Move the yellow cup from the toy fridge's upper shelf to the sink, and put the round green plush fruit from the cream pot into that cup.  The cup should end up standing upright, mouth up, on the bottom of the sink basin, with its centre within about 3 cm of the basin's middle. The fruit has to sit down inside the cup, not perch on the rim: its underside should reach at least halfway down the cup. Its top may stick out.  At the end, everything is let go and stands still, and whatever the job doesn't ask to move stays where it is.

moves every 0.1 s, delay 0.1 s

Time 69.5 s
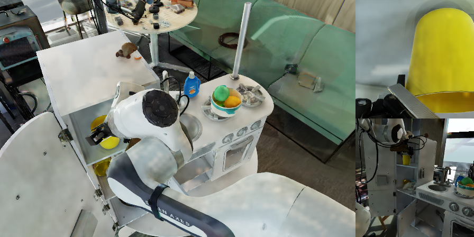C549 R442641367446571546435500424077e564601258

R527482479
R538485472
R543490468
R549499467
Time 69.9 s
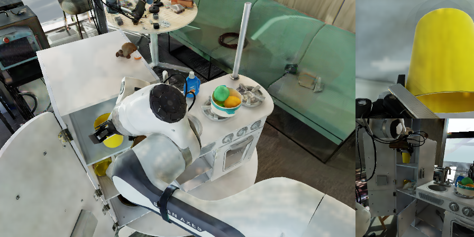C549 R448636364447571546435500424077e568602254

R552505467
R553509468
R541510474
R541514480502497500490
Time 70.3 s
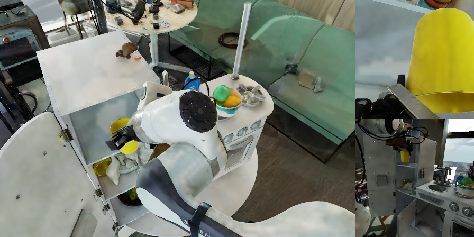C549 R460635358447571546433499426077e577607246

R543519486502497500490
R548523491502497499490
R538520492502497499490
R538521496502497499490
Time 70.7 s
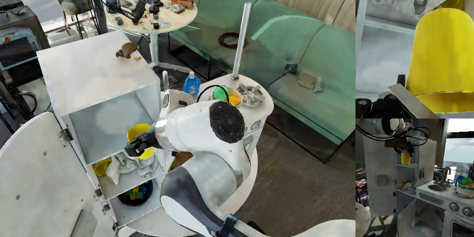C549 R472638356447571546433498426077e585611240

R538524501502497499490
R542528506502497499490
R534523505502497499490
R534524507503498499490
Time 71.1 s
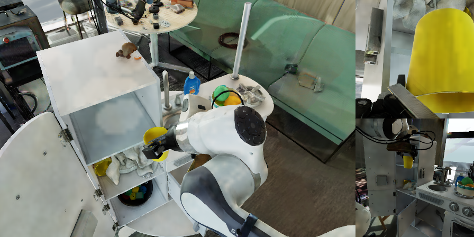C549 R482644357446571545434497425077e590615237

R534524510504498499490
R538528514504498499490
R531522512504498499490
R530523514505498499490
